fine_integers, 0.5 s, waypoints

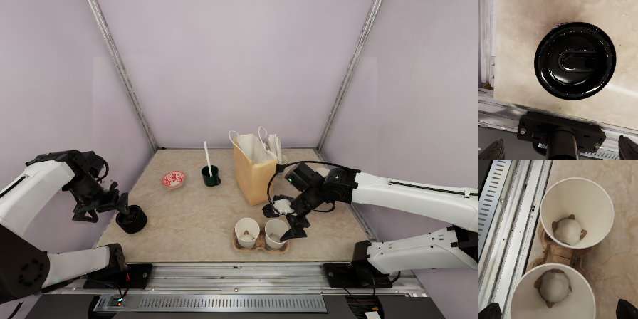R 112 -135 152, -11 56 -82, 97 22 2, 94. L 144 445 159, -1 0 -100, 30 -95 -1, 94. Camera -155 -4 663, 77 0 -64, 0 -100 0
11240,-13528,15151,-16295,-20557,-5379,9434,14429,44545,15867,-30995,-4830,118,9370

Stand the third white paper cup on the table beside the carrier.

16423,-21983,19494,-22122,-15701,-6839,9454,14430,44541,15879,-30995,-4830,115,9424
